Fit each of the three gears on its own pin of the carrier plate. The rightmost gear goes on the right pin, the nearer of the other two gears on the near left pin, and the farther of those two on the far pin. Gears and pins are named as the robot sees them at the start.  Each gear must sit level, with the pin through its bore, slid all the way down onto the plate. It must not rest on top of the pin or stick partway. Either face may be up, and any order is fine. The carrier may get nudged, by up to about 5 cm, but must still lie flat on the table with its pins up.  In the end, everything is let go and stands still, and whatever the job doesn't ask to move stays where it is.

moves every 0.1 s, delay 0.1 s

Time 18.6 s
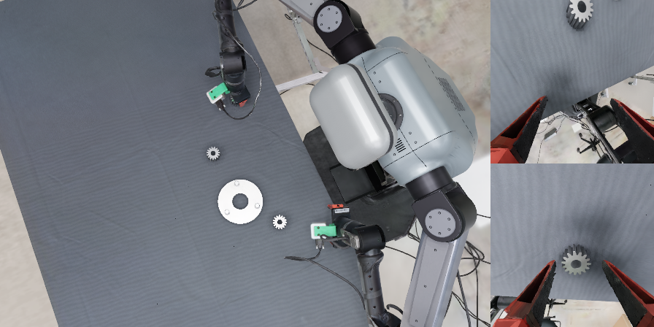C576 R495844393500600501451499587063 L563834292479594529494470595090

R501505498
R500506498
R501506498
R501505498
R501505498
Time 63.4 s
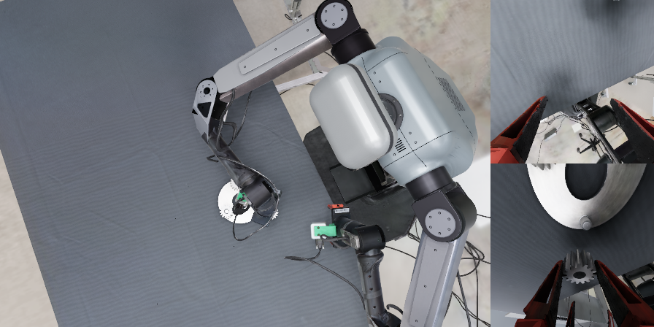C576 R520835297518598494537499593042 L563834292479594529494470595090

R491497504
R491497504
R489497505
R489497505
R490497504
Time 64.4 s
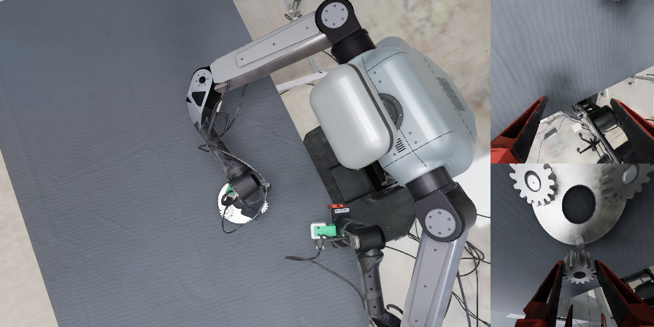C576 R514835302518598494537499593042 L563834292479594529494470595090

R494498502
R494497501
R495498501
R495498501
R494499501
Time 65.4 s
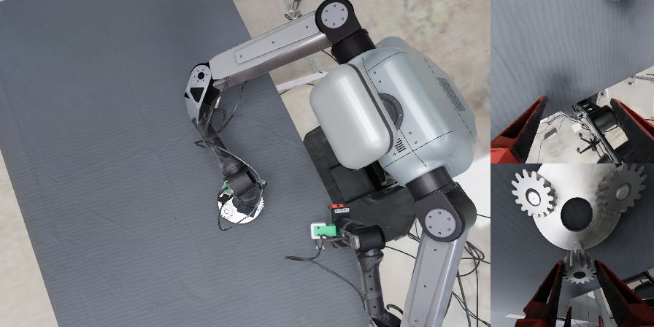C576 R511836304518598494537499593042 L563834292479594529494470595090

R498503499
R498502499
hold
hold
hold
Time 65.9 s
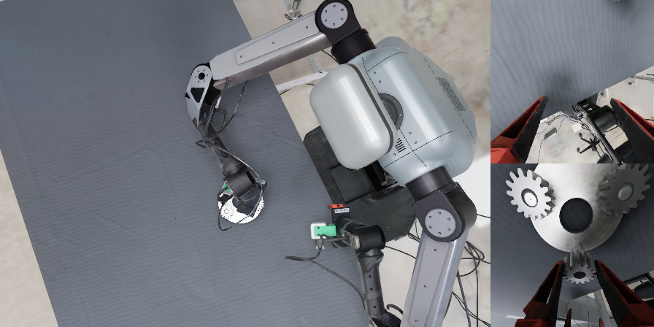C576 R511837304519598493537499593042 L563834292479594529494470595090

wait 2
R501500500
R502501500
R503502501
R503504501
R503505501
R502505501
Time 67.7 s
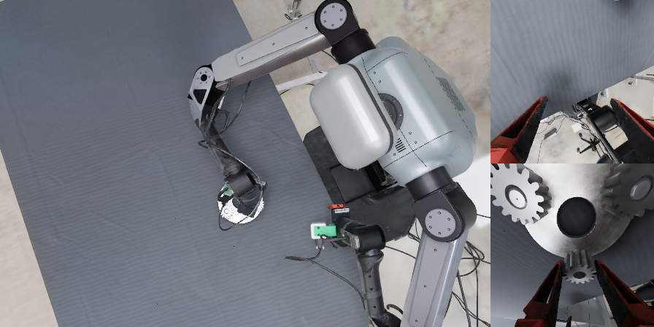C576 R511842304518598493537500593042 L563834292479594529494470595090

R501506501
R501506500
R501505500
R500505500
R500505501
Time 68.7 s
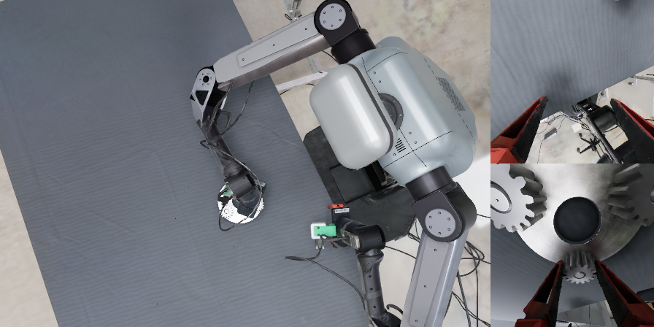C576 R511846304519598493537500593042 L563834292479594529494470595090

R499504500
R499504501
R499504500
R499504500
R499504500
R499504500
R499504501
R499502501
R499501500
R500501500500501500522
R500501500500501500522
R500501500500500500519
R502500500
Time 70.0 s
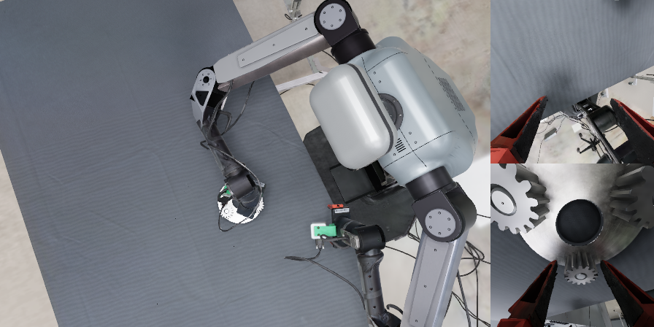C576 R511846304518598493537500593060 L563834292479594529494470595090

R503500500
R502500501
hold
R501488500
R501475500
R499472500
R496476501
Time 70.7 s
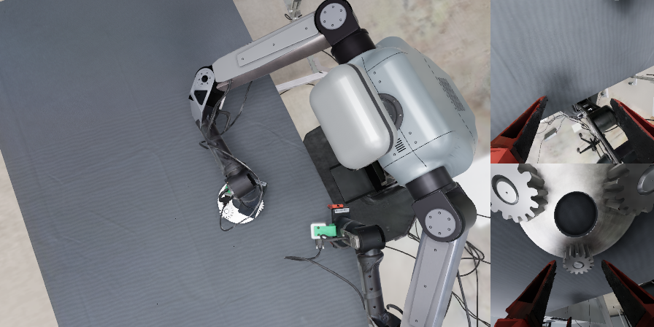C576 R512842304519598493538500593062 L563834292479594529494470595090

R496481507
R496482510
R494481513
R493480515
R492474523
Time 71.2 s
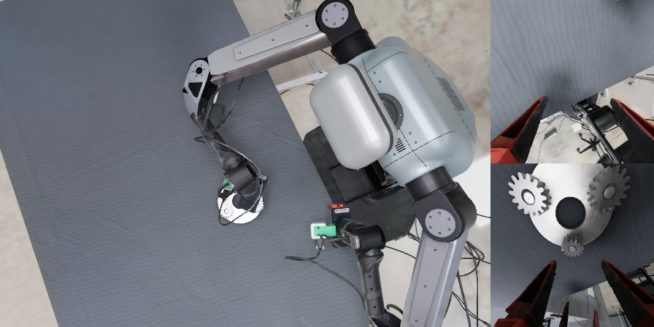C576 R512832307519598492537500593062 L563834292479594529494470595090

R491469530
R491479521
R493492509
R497499502
hold
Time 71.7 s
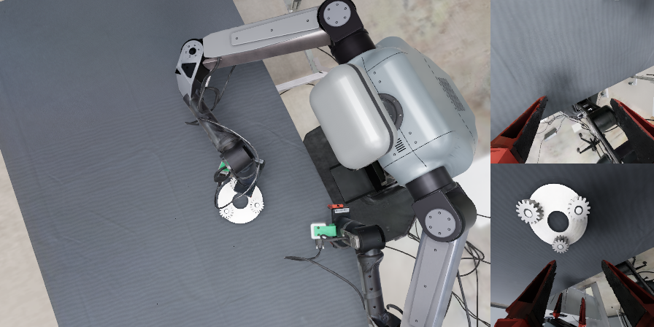C576 R509824315518598493537500593062 L563834292479594529494470595090

hold
hold
hold
hold
hold
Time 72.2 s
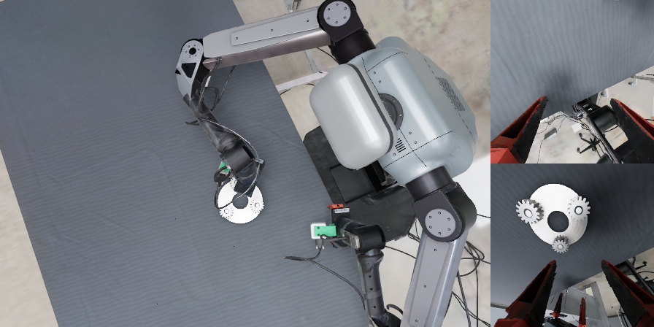C576 R509824315518598493537500593062 L563834292479594529494470595090

hold
hold
hold
hold
hold
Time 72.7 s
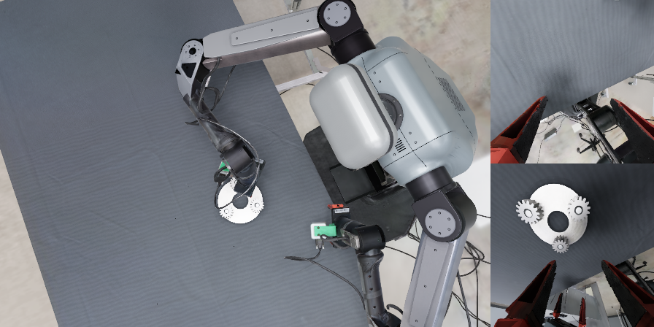C576 R509824315518598493537500593062 L563834292479594529494470595090

hold
hold
hold
hold
hold
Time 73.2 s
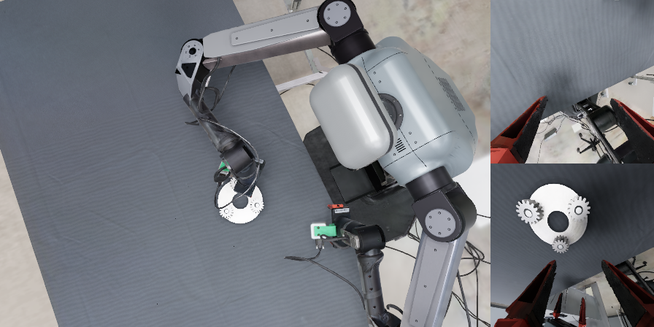C576 R509824315518598493537500593062 L563834292479594529494470595090

done
